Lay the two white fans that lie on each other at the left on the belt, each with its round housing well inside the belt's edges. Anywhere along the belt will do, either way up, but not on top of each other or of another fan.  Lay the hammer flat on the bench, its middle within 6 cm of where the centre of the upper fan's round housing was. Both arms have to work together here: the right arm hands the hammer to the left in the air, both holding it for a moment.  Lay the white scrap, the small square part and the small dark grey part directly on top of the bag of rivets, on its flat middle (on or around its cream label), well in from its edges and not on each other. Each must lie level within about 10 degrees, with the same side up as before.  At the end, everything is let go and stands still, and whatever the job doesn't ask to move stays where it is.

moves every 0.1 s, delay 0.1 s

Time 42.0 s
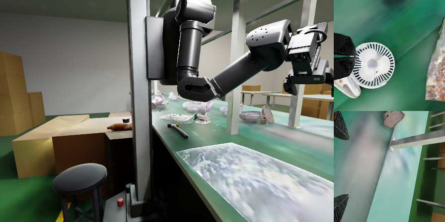C510 R635517401564558551562500422092e528510408 L562519617503598482409510540000e485436609

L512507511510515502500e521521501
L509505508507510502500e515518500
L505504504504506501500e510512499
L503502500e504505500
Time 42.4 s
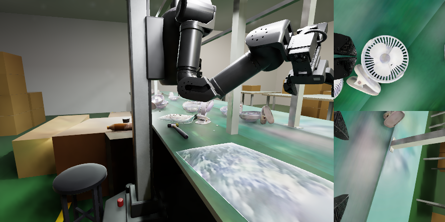C510 R635517401564558551562500422092e528510408 L567522622496600498421498562000e494444610

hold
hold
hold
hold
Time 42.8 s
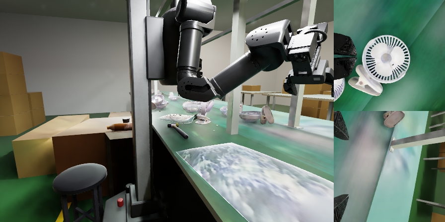C510 R635517401564558551562500422092e528510408 L567522622496600499422497563000e495446610

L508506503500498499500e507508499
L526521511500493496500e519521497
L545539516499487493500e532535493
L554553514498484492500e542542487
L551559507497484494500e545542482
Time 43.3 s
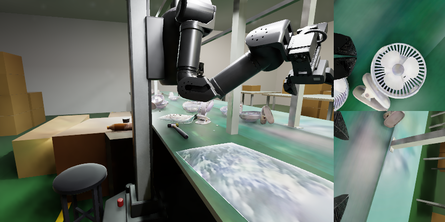C510 R635517401564558551562500422092e528510408 L579533628503600500415502553000e503455608

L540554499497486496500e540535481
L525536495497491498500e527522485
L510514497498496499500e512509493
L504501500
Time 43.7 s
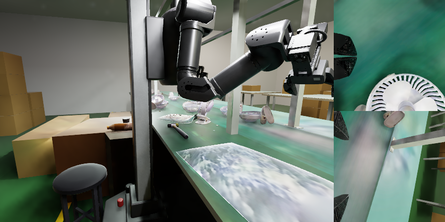C510 R635517401564558551562500422092e528510408 L592552628507600498408507539000e516467602

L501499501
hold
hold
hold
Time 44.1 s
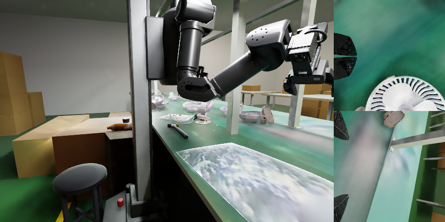C510 R635517401564558551562500422092e528510408 L593552628508600497408508538000e516467602

hold
L500498501e501499500
L500495503500499499500e498496502
L500490505499498497500e494492505
L499486506498497496500e489487508
L498482507498496495500e485483510
L495480508497495495500e481480511
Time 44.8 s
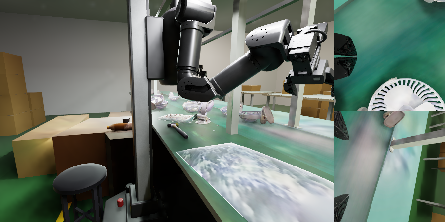C510 R635517401564558551562500422092e528510408 L594547629513599495407514534000e512464604

L491479508496494495500e478477511
L487478509496491495500e473474511
L482478509494489495500e468471510
L476479508493488495500e466468507
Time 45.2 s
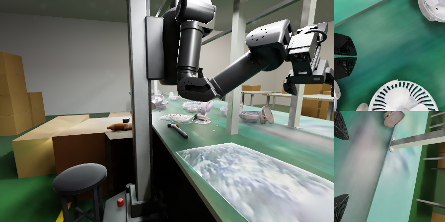C510 R635517401564558551562500422092e528510408 L592538632524597490406525522000e503454608

L469481510492485496500e462465505
L463483510491481497500e460463501
L456486512491478498500e457463497
L450488513490475498500e456462492
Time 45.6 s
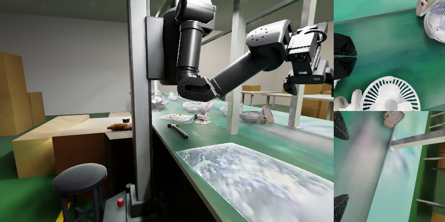C510 R635517401564558551562500422092e528510408 L581529635535592484406534494000e488441609

L443490515490471498500e456461488
L436494518490468499500e456461483
L430496518490466500500e458464478
L425497517491464501500e459465474
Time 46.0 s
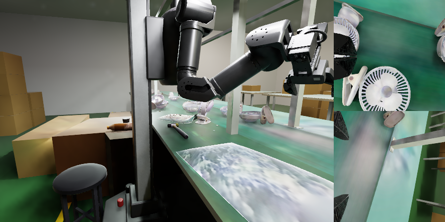C510 R635517401564558551562500422092e528510408 L560524642546588488421534450000e471425604

L420499514491462501500e460467470
L417501510492461500500e463470467
L414503504492461501500e466473464
L414505496492462501500e469476463
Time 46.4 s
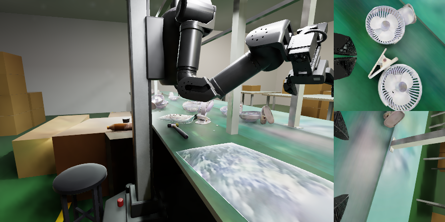C510 R635517401564558551562500422092e528510408 L528523648549587504461526412000e456413592

L418505490493463501500e473479463
L423507482493465501500e477482463
L432507477493469501500e480486465
L441507474493473501500e484489469
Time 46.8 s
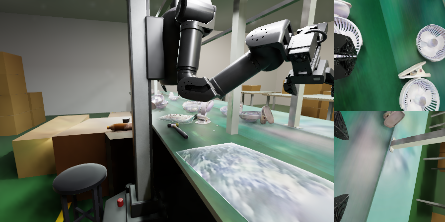C510 R635517401564558551562500422092e528510408 L496525644541589520511517402000e445404578

L452506475494477500500e487491473
L463505477495481500500e490494478
L474504481496486500500e493496483
L486503488498492500500e496498490
